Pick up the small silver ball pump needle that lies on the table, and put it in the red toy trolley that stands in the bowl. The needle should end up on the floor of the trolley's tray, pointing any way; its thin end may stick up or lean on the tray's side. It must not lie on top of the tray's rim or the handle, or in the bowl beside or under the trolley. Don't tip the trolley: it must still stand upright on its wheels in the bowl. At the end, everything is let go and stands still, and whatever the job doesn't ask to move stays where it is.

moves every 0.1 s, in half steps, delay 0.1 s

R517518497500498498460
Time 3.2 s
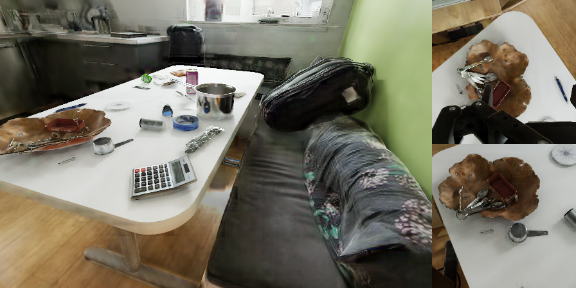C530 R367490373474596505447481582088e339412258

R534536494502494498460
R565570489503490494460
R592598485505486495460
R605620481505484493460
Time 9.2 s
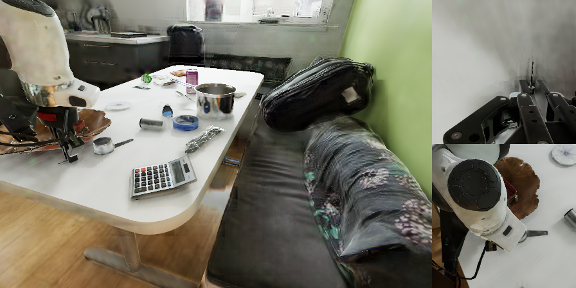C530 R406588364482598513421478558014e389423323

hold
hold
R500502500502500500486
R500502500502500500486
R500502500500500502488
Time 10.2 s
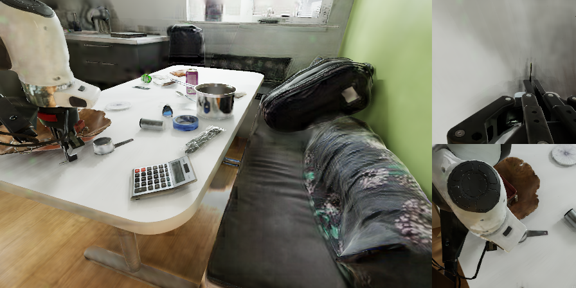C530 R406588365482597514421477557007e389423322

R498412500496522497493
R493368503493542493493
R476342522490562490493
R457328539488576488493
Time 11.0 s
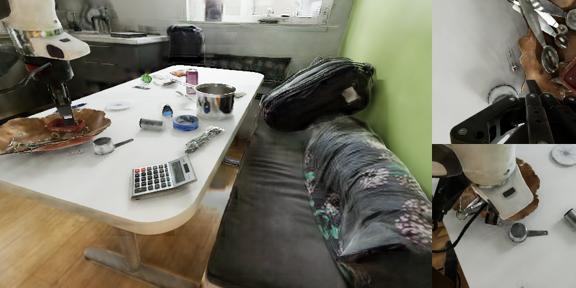C530 R405565376493599510449488585000e373412309

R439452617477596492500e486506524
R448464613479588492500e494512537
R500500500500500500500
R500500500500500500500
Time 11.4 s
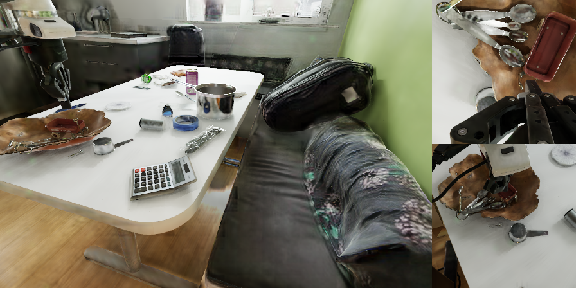C530 R398560388498600506477494597000e371411309

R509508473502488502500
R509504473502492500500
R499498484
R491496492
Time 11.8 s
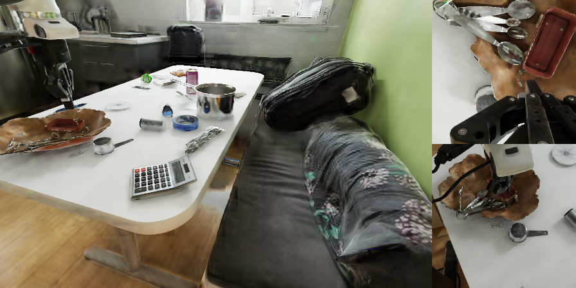C530 R401561386497600505473494596000e372412310

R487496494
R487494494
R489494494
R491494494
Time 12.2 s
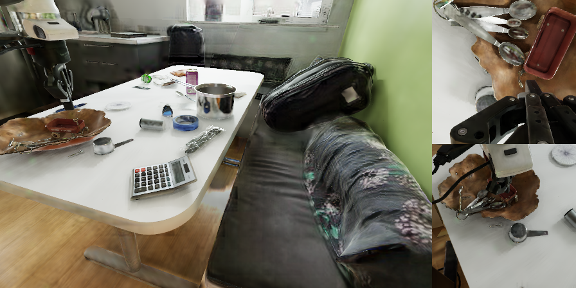C530 R400562385497600506473494596000e371412310

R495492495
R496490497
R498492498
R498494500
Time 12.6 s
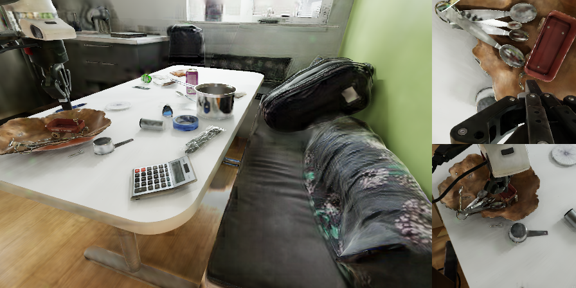C530 R399561385497600506473493596000e371411309

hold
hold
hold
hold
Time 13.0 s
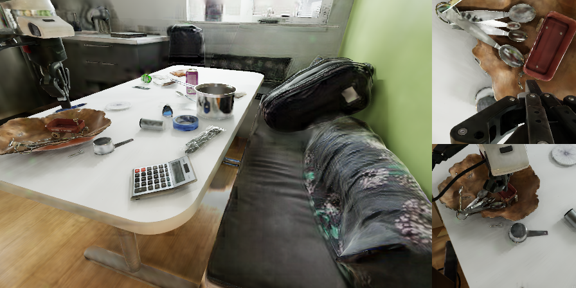C530 R399560385497600507472493596000e370411308

hold
R504504489506490503540
R506506479513480506540
R511512461527462511540
R516514444538448513540
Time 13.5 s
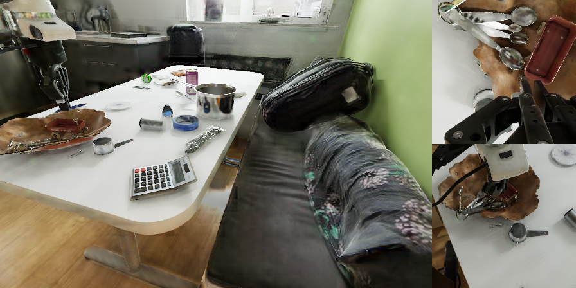C530 R398562383493599511466487593020e371411308

R517522436546438518540
R517530428553428521540
R511538435554424526540
R502548441555420532540e568520518
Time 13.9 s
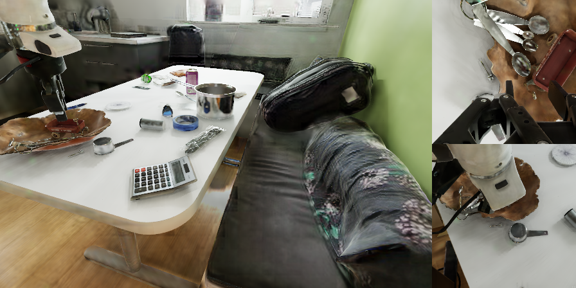C530 R400564376482596521451473583054e372411307

R497548457553426532534e576526527
R497550473549434531525e585532537
R500548488540448525516e580534542
R510542502529464517508
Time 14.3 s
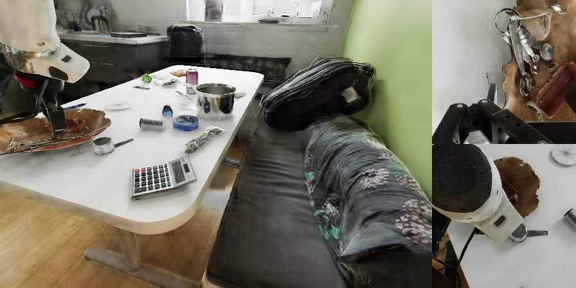C530 R397568369462587531435451558088e377412307

R514534511515480509500
R509524516507490505500
R507516515
R508512512
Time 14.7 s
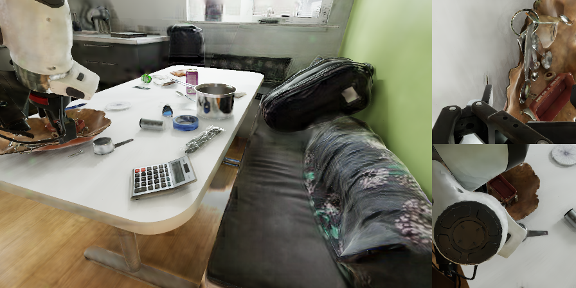C530 R398571369456584533432445549088e382414310

R508510510
R509510506
R508510503
R504506499
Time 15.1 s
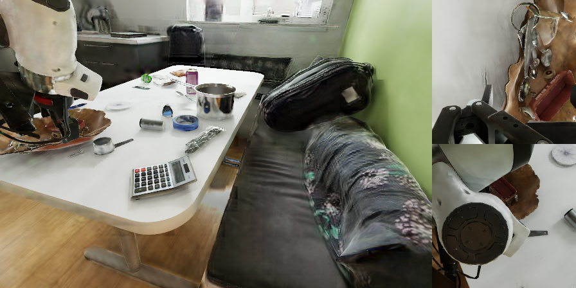C530 R398572371456583533432445548088e383415311

R502504498
hold
hold
R500496500
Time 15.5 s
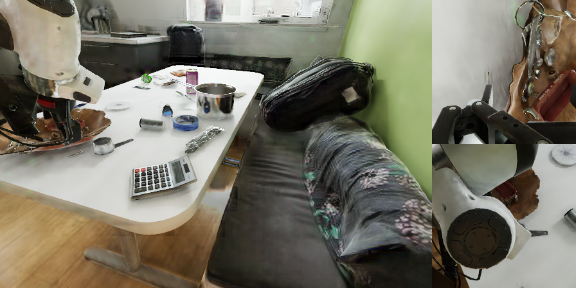C530 R399573371455583533433444548088e385416313

R500496500
R498496498
R498496498
R498496498
R498496498
R498496498
R492510509
R484522520
R475540530
R470560535
R474568532
R479570527495500495500
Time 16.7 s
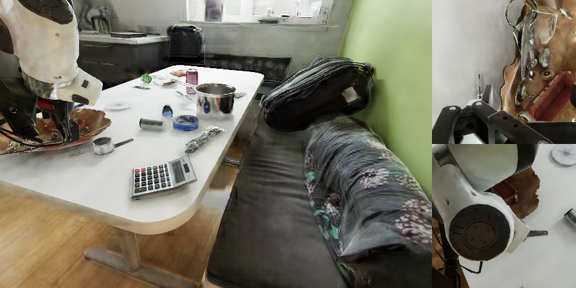C530 R394576375454582535433442547088e386418316

R488560520495500495500
R493550517497500495500
R498538512
R501532508
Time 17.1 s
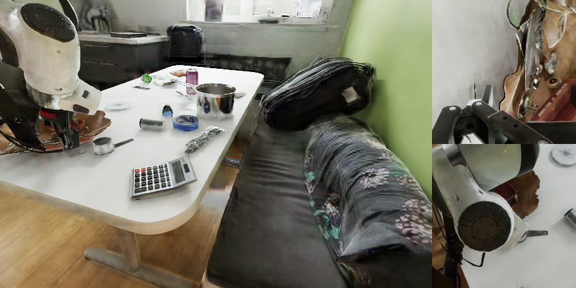C530 R392581377453582534433443547088e389422321

R503526507497502495500
R503522507497502495500
R504520503497502495500
R506518501497502495500
